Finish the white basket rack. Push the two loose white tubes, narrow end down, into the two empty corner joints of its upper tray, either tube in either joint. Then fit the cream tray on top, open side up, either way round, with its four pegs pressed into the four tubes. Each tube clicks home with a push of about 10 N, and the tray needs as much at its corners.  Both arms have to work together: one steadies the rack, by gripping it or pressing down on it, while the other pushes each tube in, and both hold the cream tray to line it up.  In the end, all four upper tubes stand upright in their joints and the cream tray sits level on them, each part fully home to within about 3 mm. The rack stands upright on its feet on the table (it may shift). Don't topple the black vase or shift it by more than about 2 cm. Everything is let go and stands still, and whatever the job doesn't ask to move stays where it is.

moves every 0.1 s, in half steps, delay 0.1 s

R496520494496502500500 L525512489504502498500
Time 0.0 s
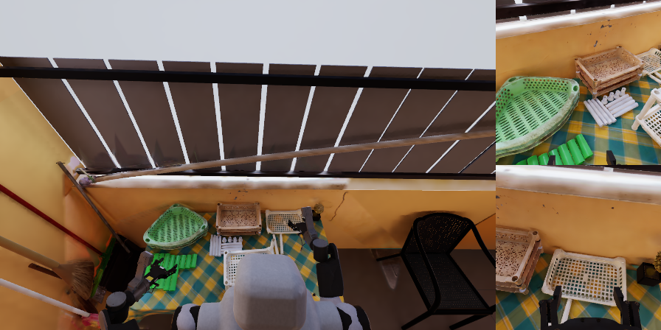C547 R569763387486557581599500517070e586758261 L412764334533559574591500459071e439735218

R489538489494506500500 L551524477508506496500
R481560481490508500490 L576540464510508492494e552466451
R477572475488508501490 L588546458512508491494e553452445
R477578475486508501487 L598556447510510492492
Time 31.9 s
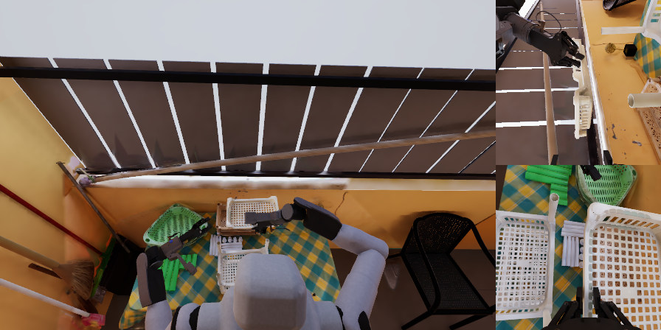C547 R506736362447582519494474596013e615699322 L459732367579499562500600501062e429750255

R436486469
R467492484
R488496493
hold
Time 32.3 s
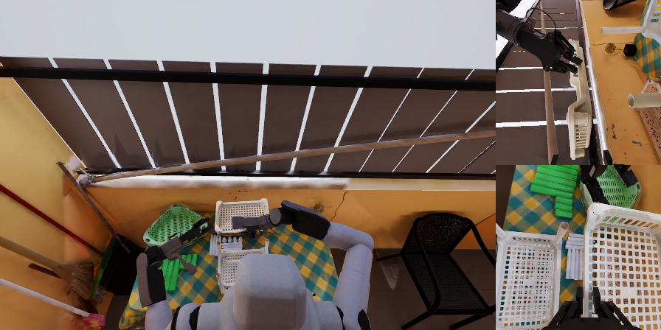C547 R496735357446582518493474596013e607701328 L459732367579499562500600501062e429751255

hold
R498496500
R498496500
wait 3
L517502513500502500500
L535502526500504498500
L550498538502502498494
L556498543502500498494
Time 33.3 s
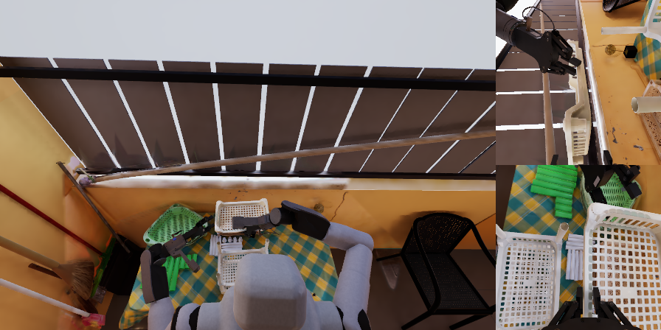C547 R496734357446582518493474596013e607701328 L464733371579500561500600501062e430751258

L548492536502502498492e495500524
L537492528502502498495e479492515
L519502513500502502460
L506500504500500500460
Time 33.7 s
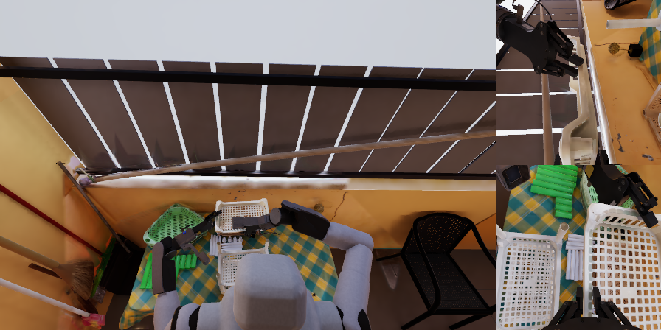C547 R496734357446582518493474596013e607701328 L472732377580499560501600501048e431752263

L498500502500500500460
L498500502500500500466
L498500502500500500466
L498500502500500500466
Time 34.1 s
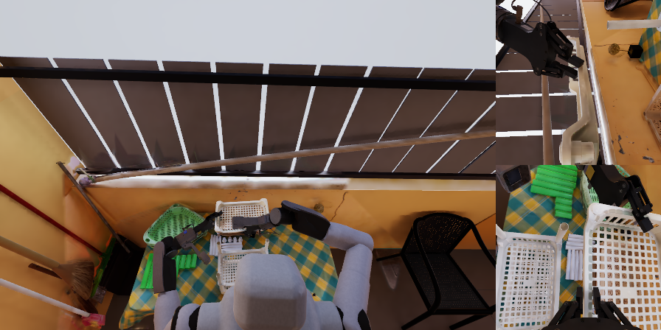C547 R496734357446582518493474596013e607701328 L473732377580499560501600501035e431752263

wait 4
R502500500500500500524
R502500500500500500524
R500500500500500500519
hold
hold
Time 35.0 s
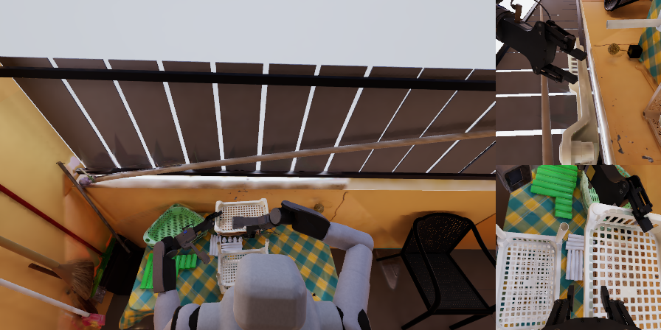C547 R496734357446582518493474596036e607700328 L473733378580499560501600501035e430752264

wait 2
R512484495
R524466493 L502498498
R538448500504496504500
R548440506508492508500 Le469484489
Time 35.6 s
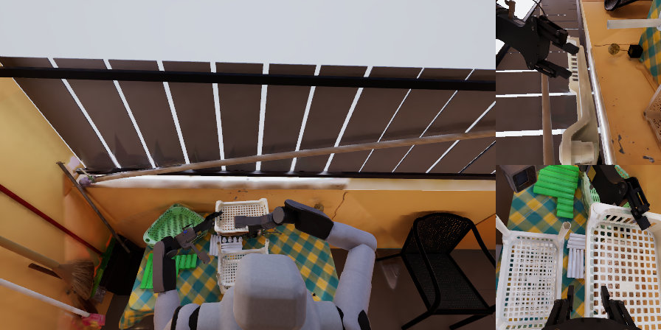C547 R499730356445582517492474596036e610698326 L473732378580499560501600502035e430752263

R565442529521478519514 L501500476e464478462
R578448546531464528514e598492407 L505508448
R599474551542466530523e597510387 L504502426
R602488545548468532516 L504500412500498500490
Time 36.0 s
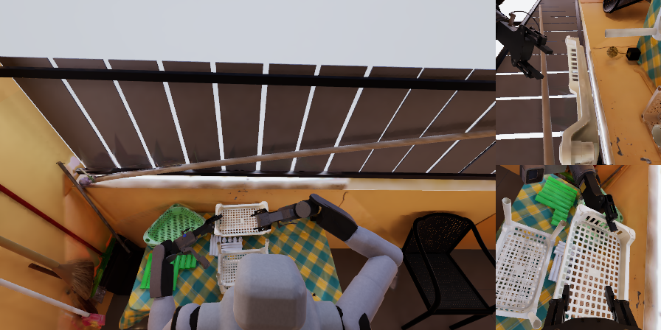C547 R511717361428567517477453585051e625695312 L473732371580499560500600501035e427749256

R599512521552472531509 L505500406e493462392
R596528507558476531500 L505500406e493452392
R581556476558478531500 L507506406496500502490
R566576455556480531500 L507502406
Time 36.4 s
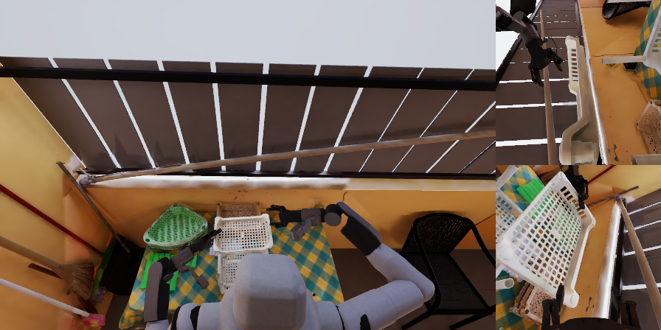C547 R527716365411538523477417550063e638697290 L474732352579500561499600502035e428743236

R543596430539480526500 L506504414
R524596419533476524500 L504510424e532452422
R514592411527470523500 L502526456e520468453
R511590407525466523500 L503546478
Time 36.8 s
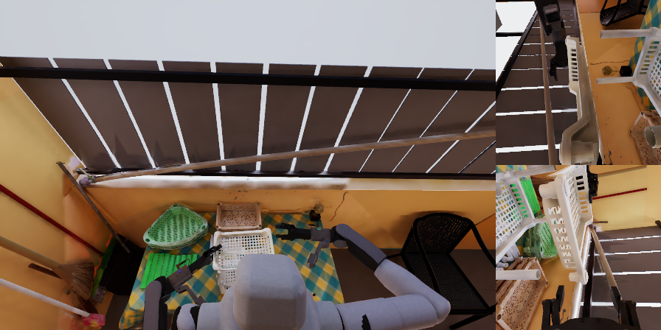C547 R534730352402513516489402515063e641698279 L475735336579501561498600501035e436737221

R506574424517472521500 L502538494
R505558440513476517500 L502526502
R501532470504488508500 L502512500
R500512494 Le492492496
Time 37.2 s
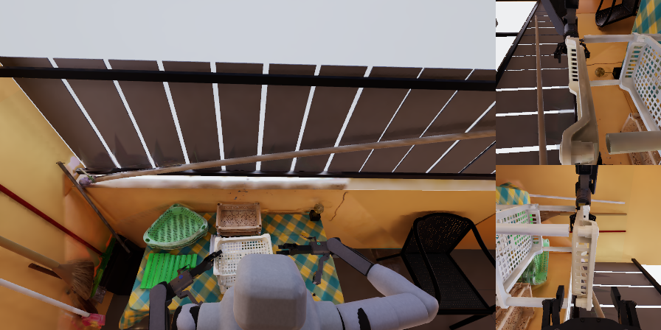C547 R536743338400499497501400500063e639705281 L474742335579501561498600500035e440738220

L504496500
hold
hold
hold
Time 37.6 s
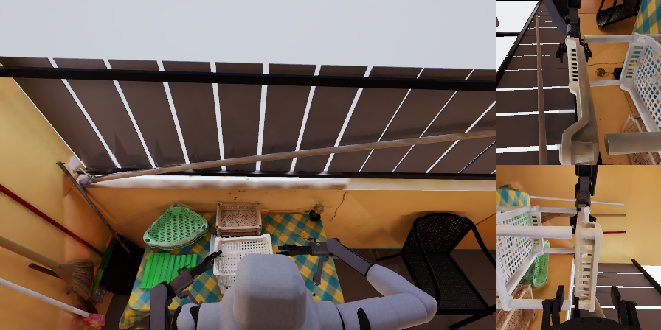C547 R536743338400499497501400500063e639706281 L475742335579501561499600501035e439737220

hold
hold
hold
hold
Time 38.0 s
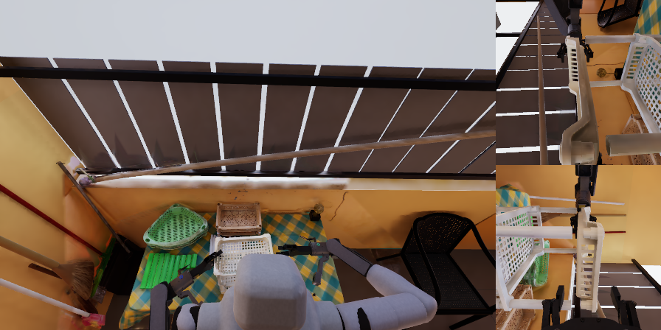C547 R536743338400499497501400500063e638706282 L475742335579500561499600501035e438737220

R470500499500498498500
R440498497
R426492494500498500489
R430494493500498500489
R458494496502498502460
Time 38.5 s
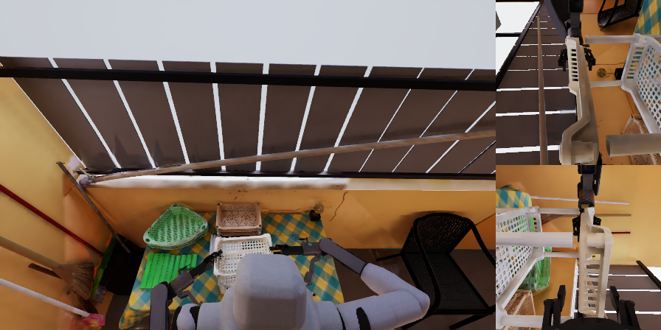C547 R525744338400501497499400501057e637709284 L475742335579500561499600501035e438737220

R486494497502498502460
R498498500500500500460
R500498500500500500465
R500498500500500500465
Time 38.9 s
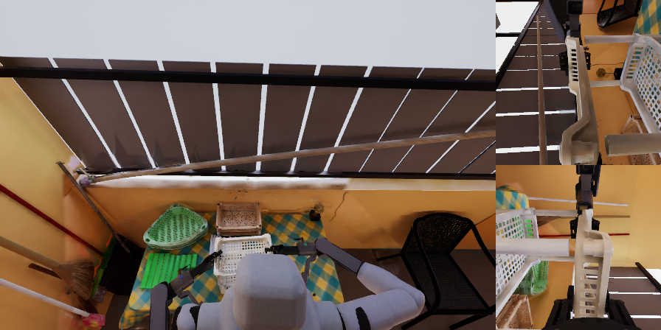C547 R521744337400500496500400501036e636711286 L475743335579500561499600501035e439737220

R500498500500500500465
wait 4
R502506500 L502504500500498502490
R504510500 L504508500
R504516498500500502490 L504514500e474482495
R502520498 L502516500e458474496
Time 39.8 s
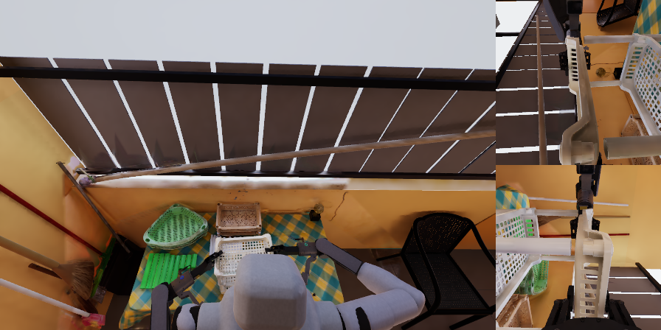C547 R522744337400500496500400500036e636711286 L475743335579500562499600501035e439737220

R500518498 L502516496
R500516498 L500514498
R500516500 L500512500e464480502
R500516500 L500512500e452472502
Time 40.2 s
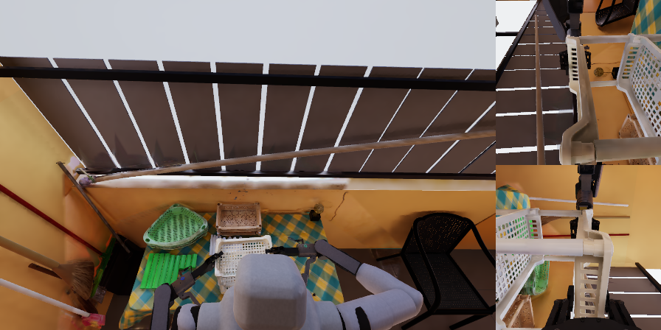C547 R522747337400499496501400500036e635713286 L476745335579501562499600501035e434733219

R500512498 L502510496
R500514498 L502510498
R500516500 L500512500e462478506
R500516500 L500512500e452470508
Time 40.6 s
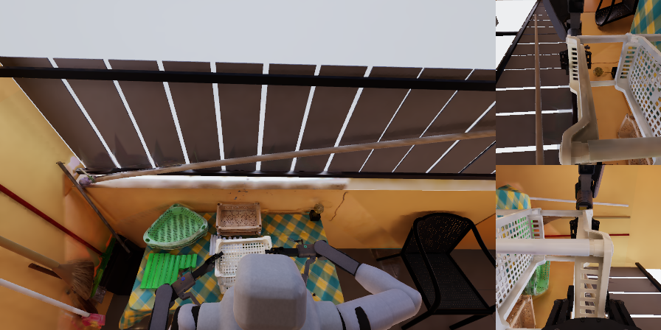C547 R522749337400499496501400500036e635713286 L475747335579500562499600501035e428730219

R500514498 L502510496
R500512498 L502508498
R500514500 L500510498e476486507
R500518498 L500510498e472482509
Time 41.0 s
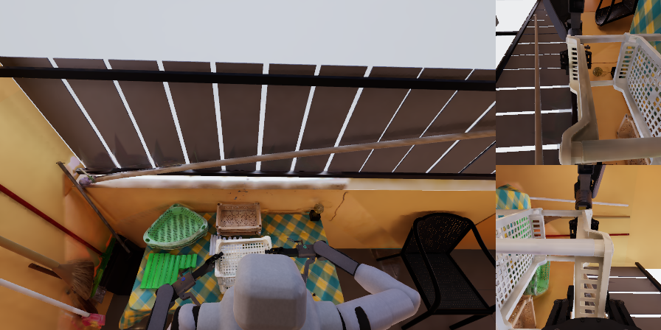C547 R522749337400498496502400500036e634714286 L475748335579500562499600501035e423726220

R502520498 L502512496
R502518498 L502512498
R502518498 L502510498
R502510498 L502506498
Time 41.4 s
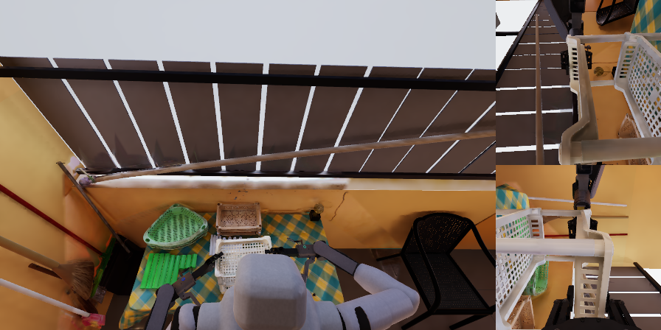C547 R522749337400497496503400500036e634715287 L475748335579499562499600502035e420724221

R502500498 L502500498
Le486488503
Le486488503
hold
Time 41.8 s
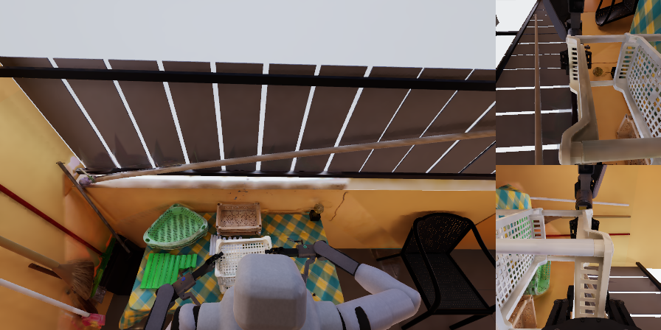C547 R522749337400499496501400501036e634714286 L476748335579500562499600501035e419723221

hold
hold
L500502498498502502490
R500502500498500500490
hold
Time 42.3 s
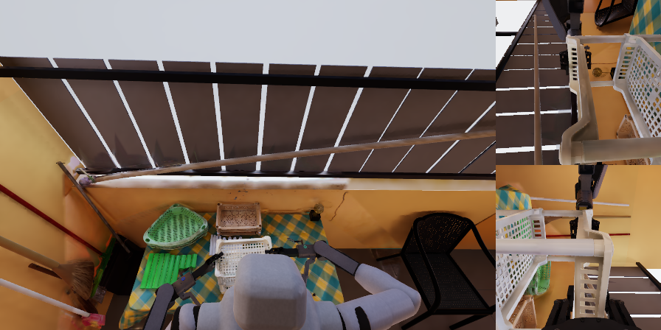C547 R522749337400499496501400501036e634714286 L476748335579501561499600500035e418723221

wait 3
R500502500500500500520 L500500500500500500521
R500500500500500500520 L500500500500500500521
R500500500500500500517 L500500500500500500518
hold
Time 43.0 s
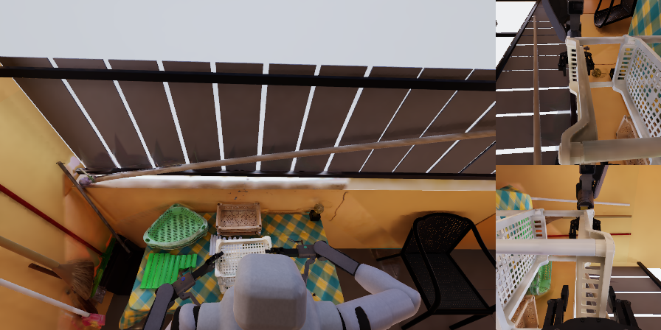C547 R522750337400500496500400501053e635713286 L476748335579501561498600500053e418722221

R538496502500508500500 L467498478
R578498504500518500500 L436498453
R600506505502522498500 L419504444e487432471
R600506503500522498500 L419504442e481428477
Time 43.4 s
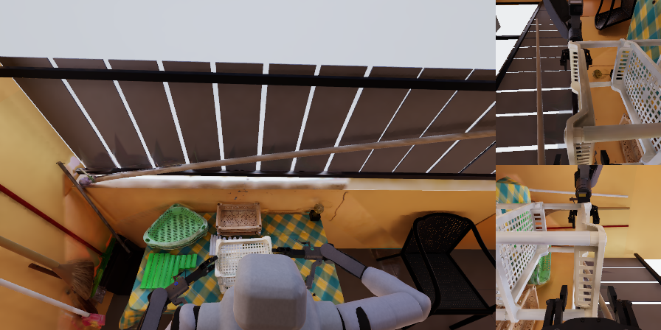C547 R532749338400498504502400501054e638708282 L468747328580500560499600501055e417717218

R560506501498512498500 L452508464
R520506499 L484506491
hold
hold
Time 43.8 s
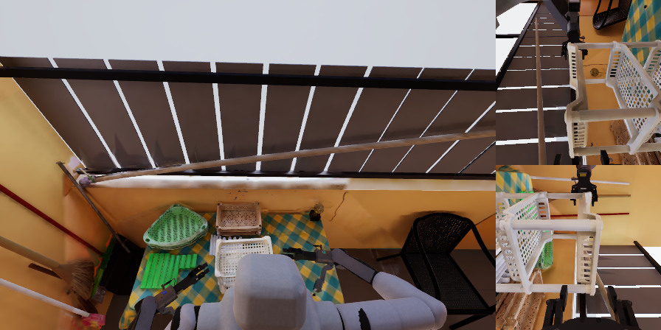C547 R542750338401499511501400501054e640702277 L460748323579501561498600500055e415710215

hold
hold
hold
hold
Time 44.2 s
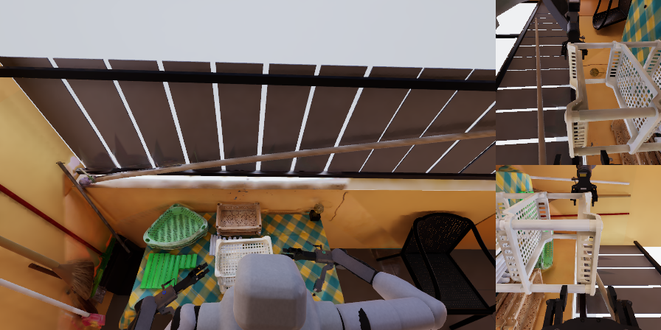C547 R542750338401499511501400501054e640702277 L460748323579501561498600500055e415710215

hold
hold
hold
hold
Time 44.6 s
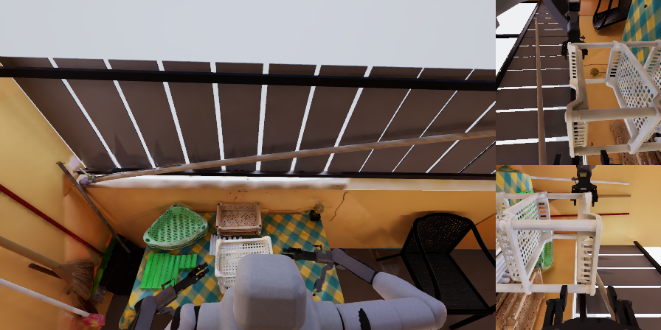C547 R542750338401499511501400501054e640702277 L460748323579501561498600500055e415710215

hold
hold
hold
hold
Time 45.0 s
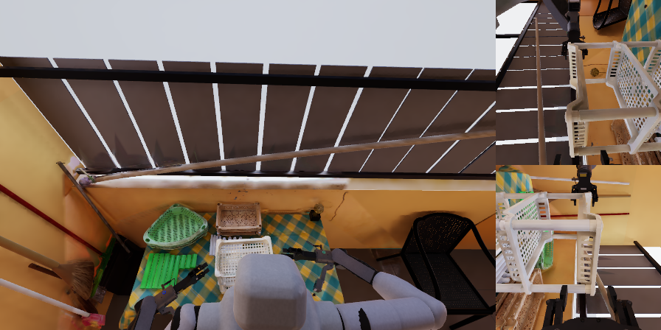C547 R542750338401499511501400501054e640702277 L460748323579501561498600500055e415710215

done
